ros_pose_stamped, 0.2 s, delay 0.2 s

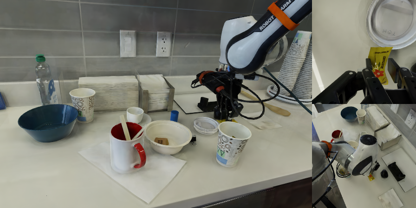R 518 -124 57, -6 -9 -99, 89 -46 -1, 32. Camera 219 495 407, 67 -60 -44, -64 -76 7
pose: {position: {x: 0.5180, y: -0.1237, z: 0.0571}, orientation: {x: 0.854, y: 0.518, z: -0.052, w: 0.024}}
gripper: {position: 0.0317}

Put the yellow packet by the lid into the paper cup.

pose: {position: {x: 0.4806, y: -0.0845, z: 0.1301}, orientation: {x: 0.797, y: 0.591, z: 0.070, w: -0.096}}
gripper: {position: 0.0220}
